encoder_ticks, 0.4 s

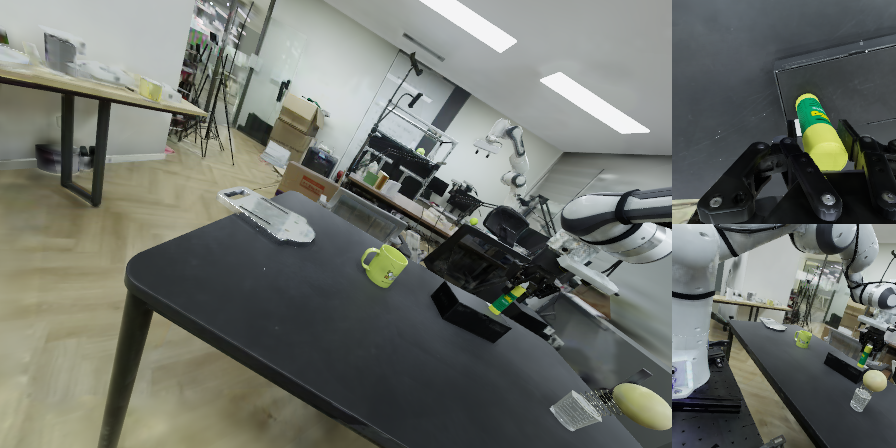R joints -8 53 4 -65 -3 121 -4, 775 -80 155, 4 0 -100, 1 100 0, 40. Camera 120 479 306, 93 2 -36, 20 -85 48
1951,2651,2093,1304,2019,3423,1997,40

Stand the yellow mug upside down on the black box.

1953,2630,2093,1317,2018,3385,1999,84
